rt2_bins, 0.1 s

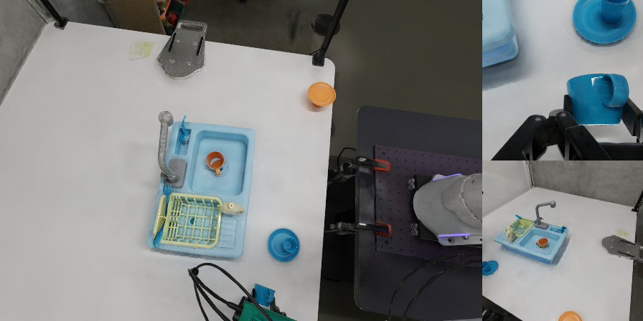R 437 296 87, -1 -51 -86, -97 21 -11, 52. Camera 513 174 829, 5 -31 -95, -99 -15 0

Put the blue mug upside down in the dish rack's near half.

0 132 124 134 142 124 129 219
